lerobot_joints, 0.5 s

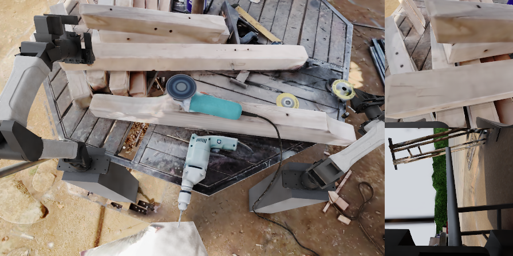R joints -52 151 73 73 -64 87, 425 -701 -8, 98 21 -4, -5 2 -100, 36. L joints 0 73 71 -41 -1 0, 339 442 214, 74 2 -67, 1 -100 -1, 74. Camera -214 6 901, 41 2 -91, 7 -100 1
{"right_j1.pos": -51.6, "right_j2.pos": 151.3, "right_j3.pos": 72.9, "right_j4.pos": 73.4, "right_j5.pos": -63.8, "right_j6.pos": 87.4, "right_grip.pos": 49, "left_j1.pos": -0.4, "left_j2.pos": 72.6, "left_j3.pos": 71.4, "left_j4.pos": -40.7, "left_j5.pos": -1.1, "left_j6.pos": -0.1, "left_grip.pos": 100}

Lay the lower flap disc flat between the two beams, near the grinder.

{"right_j1.pos": -50.3, "right_j2.pos": 148.8, "right_j3.pos": 69.9, "right_j4.pos": 76.2, "right_j5.pos": -61.2, "right_j6.pos": 87.7, "right_grip.pos": 48, "left_j1.pos": -0.4, "left_j2.pos": 72.6, "left_j3.pos": 71.4, "left_j4.pos": -40.7, "left_j5.pos": -1.1, "left_j6.pos": -0.1, "left_grip.pos": 100}
